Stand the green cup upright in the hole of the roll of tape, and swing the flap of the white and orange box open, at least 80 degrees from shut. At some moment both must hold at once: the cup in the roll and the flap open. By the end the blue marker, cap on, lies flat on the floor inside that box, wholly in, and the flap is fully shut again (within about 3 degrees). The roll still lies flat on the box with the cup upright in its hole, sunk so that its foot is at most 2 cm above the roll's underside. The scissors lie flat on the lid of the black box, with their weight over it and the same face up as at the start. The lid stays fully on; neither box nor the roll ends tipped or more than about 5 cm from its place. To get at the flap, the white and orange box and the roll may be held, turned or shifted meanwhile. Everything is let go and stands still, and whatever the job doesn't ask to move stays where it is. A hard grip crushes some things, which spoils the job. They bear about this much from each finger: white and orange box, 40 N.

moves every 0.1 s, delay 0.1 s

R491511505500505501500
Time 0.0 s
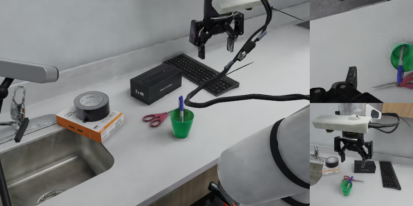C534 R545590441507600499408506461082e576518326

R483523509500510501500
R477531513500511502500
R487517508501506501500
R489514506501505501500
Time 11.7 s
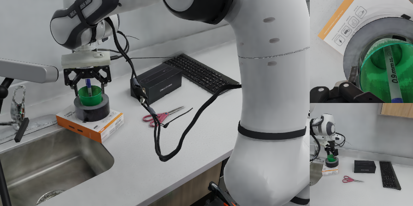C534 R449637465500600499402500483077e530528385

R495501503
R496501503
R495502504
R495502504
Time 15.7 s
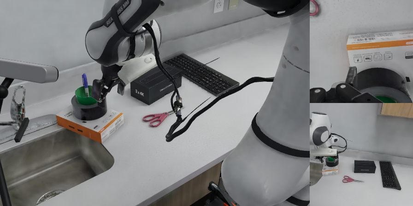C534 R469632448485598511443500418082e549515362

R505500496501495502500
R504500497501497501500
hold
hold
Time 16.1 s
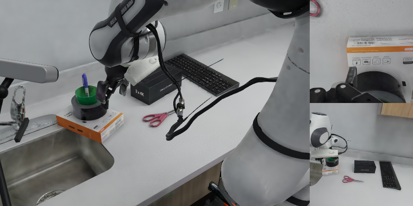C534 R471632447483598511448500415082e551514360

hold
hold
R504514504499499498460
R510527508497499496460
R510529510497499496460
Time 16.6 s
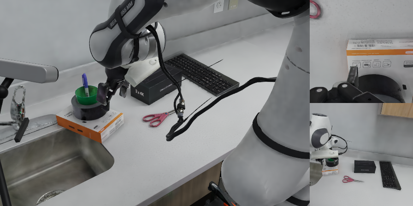C534 R472636447485598509448500414075e550515362

R507526511498499496460
R506526506498499496460
R505523505498500497463
R502520506499500498471
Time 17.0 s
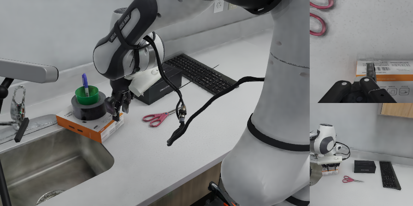C534 R476648450491599505449500414041e545518370

R500516502499500498480
R500518502499500499488
R499511502
R500508501
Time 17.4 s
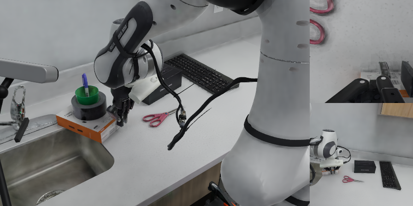C534 R476655451493600504449499414016e541520376

R499507500500500499500
R499509501
R498508502
R499507501
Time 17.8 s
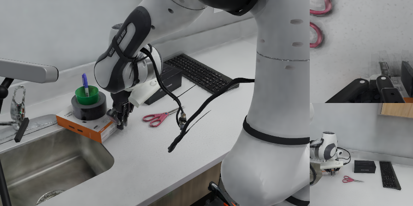C534 R476659451494600504449500414016e540521378

R500507500
R499508500
R500504501
hold
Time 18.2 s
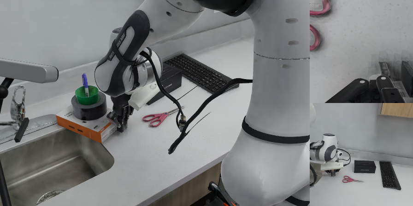C534 R476661451494600503449500414016e539522380

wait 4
R500501500
R498502501
R496503502
R494503503
R495503504
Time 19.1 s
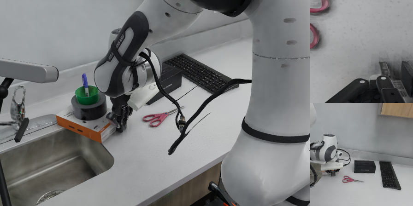C534 R475662452494600504449500414016e538523380

R496504503
R496505503
R496503502
R496505503e497503504
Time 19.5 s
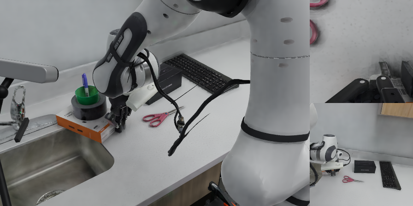C534 R474663453494600504449500414016e537524381

R497507502
R499507501e498502503
R500500500
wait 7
R500500500500500500484
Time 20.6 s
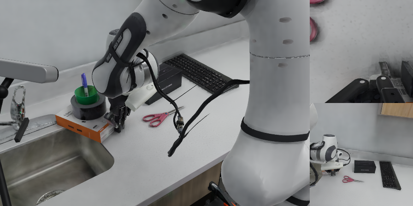C534 R473663453494600504449500414016e537524382

R500500500500500500484
R500500500500500500486
R500500500500500500495
hold
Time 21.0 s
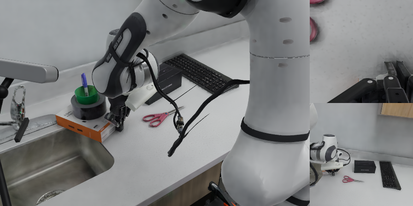C534 R473663453494600504449500414004e537524382

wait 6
R501499499497500496497
R503497498495500491497
R503497499493500487497
R502497500493500486497
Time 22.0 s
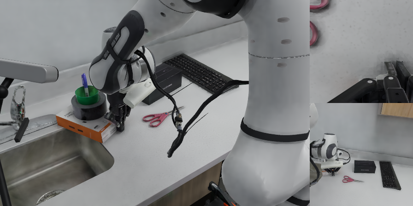C534 R475662452502600498449500414003e536525383

R503497500492500485497
R503496500492500485497
R502496500492500485497
R502496500492500485497
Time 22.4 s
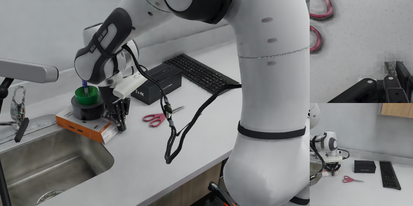C534 R476661451523596486449500414003e530530387

R502496501492500485497
R502496501492500486497
R500498502496500492497
R499500502
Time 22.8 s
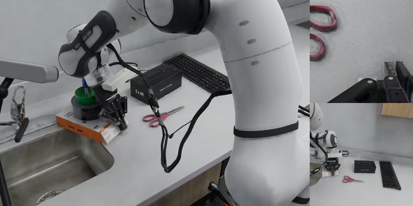C534 R478660450541588476450499414003e523537393

hold
hold
hold
R501500501500500499514
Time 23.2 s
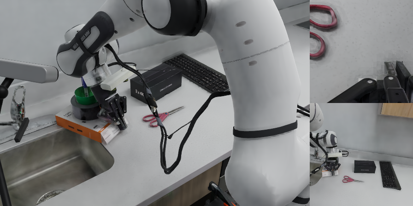C534 R477660450541588475450500414003e522538393

R501500501500500500513
R500500501500500500512
hold
R501499499
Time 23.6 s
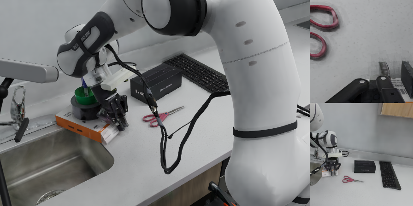C534 R478660450542588476450500414016e523538393

R503499498
R506500496504500506500
R507501496507500512500
R508500494506500511500
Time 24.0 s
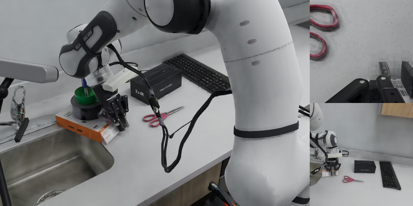C534 R478660450537591479450501414016e525535391

R506500495506500511500
R500502498508500514500
R503502497509501517500
R504501496509500517500
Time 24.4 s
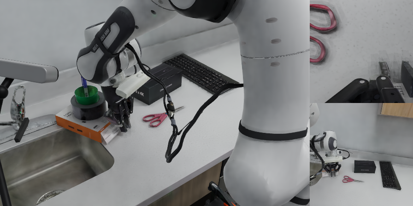C534 R480660449519598490449501414016e533526384

R499503499509500517500
R498505499509500517500
R498505500508500514500
R498504500507500512500
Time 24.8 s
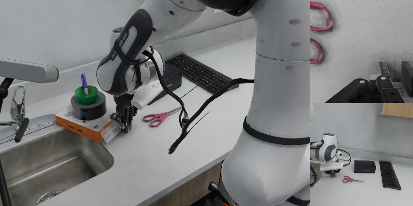C534 R480661449495600503449500414016e540521378

R498501499504500507500
hold
hold
hold
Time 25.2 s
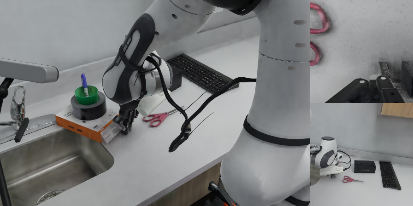C534 R479662449487599508449500414016e541520377

hold
hold
R498500501
R496501503
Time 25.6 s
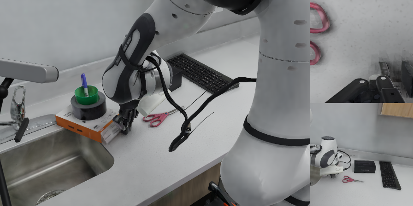C534 R479662449487599508449500414016e541521377

R494502504
R494503504
R496501502
hold
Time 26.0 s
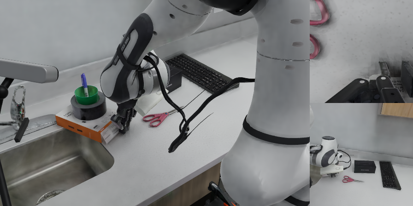C534 R477662451487599508449500414016e540521378

hold
hold
hold
R500501500500500500484
R501501500500500500484
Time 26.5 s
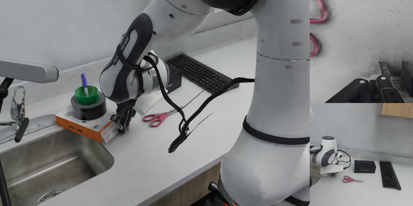C534 R477662451487599508449500414015e540521378

R501501500500500500486
R500500500500500500495
hold
hold
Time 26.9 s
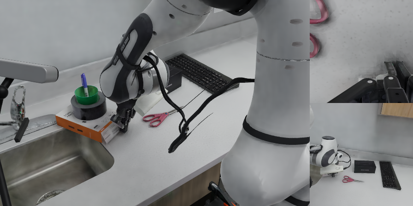C534 R477662451487599508449500414004e540521378

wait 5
R501498499497500495496
R503496498495500491496
R505494497492500487496
R505494498492500486497
R505493499491500484497
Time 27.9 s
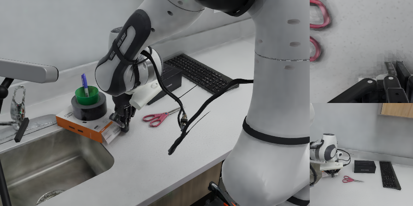C534 R479661449500600500449500414003e539522379

R504493499492500484497
R504493499492500485497
R505493499492500485497
R505492499491500485497
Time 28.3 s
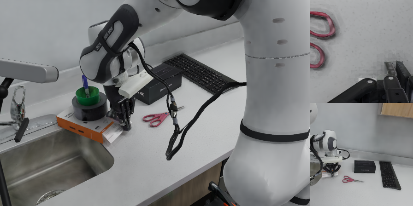C534 R481658448523597487449500414003e533526383

R503492499491500484497
R503492499491500484497
R502492500492500485497
R502492500492500485497
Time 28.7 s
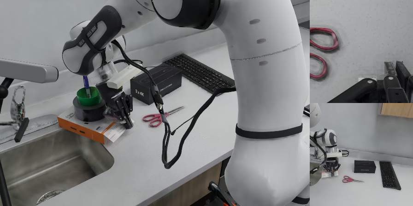C534 R483656447544586475449501414003e526534390

R503492500491500485497
R501495501495500491497
R499498502
hold
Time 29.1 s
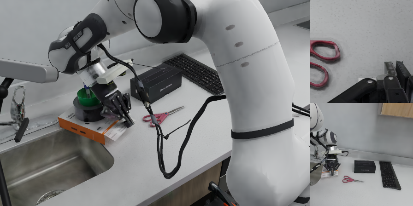C534 R484654446557575467449501414003e519542395

hold
hold
hold
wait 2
R501499500500500500514
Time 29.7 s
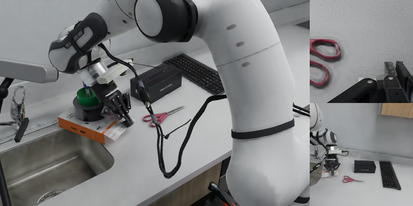C534 R484654447556576468450501414003e519542395

R501500500500500500509
R501500500500500500508
hold
hold
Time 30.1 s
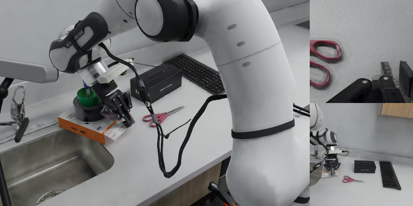C534 R484653447556576468449501414012e520540394

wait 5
R505498497503500506500
R511497494507500512500
R512499491509501516500
R507504493509500517500
R502511496509500516500
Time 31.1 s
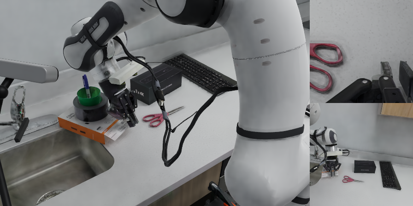C534 R487653445542588476449501414012e529530387

R504510497509500516500
R504507496508500516500
R503506496508500516500
R500507498509500516500
